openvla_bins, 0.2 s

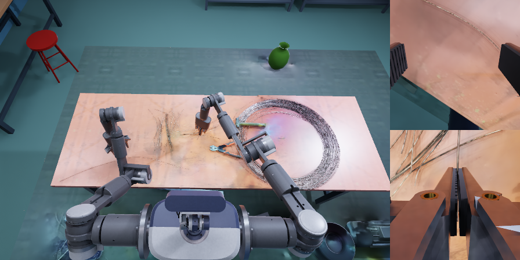R 35 19 1443, -6 46 88, 87 46 -18, 1. L -420 117 1305, -3 56 83, 77 -52 37, 74. Camera 1345, 1 -49 -87

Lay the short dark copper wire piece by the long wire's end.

128 128 128 128 128 128 0 128 128 128 128 128 128 253
